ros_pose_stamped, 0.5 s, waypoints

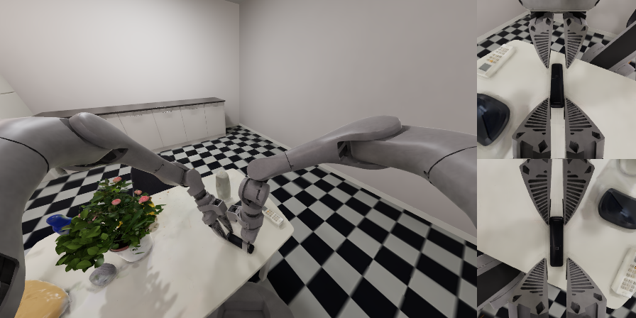R 345 -20 37, 0 0 -100, 88 -48 0, 50. L 398 76 20, -26 -47 -84, -88 48 0, 34. Base. Camera 49 24 678, 84 0 -54, 0 -100 0
right_pose: {position: {x: 0.3452, y: -0.0200, z: 0.0372}, orientation: {x: -0.860, y: -0.511, z: -0.002, w: 0.001}}
right_gripper: {position: 0.0496}
left_pose: {position: {x: 0.3979, y: 0.0759, z: 0.0200}, orientation: {x: 0.491, y: -0.825, z: 0.142, w: 0.240}}
left_gripper: {position: 0.0344}
base: {forward: 0.0000, left: 0.0000, turn_left: 0.000}

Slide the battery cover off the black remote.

right_pose: {position: {x: 0.3453, y: -0.0198, z: 0.0208}, orientation: {x: -0.860, y: -0.511, z: -0.002, w: 0.001}}
right_gripper: {position: 0.0494}
left_pose: {position: {x: 0.3979, y: 0.0761, z: 0.0200}, orientation: {x: 0.491, y: -0.825, z: 0.142, w: 0.240}}
left_gripper: {position: 0.0239}
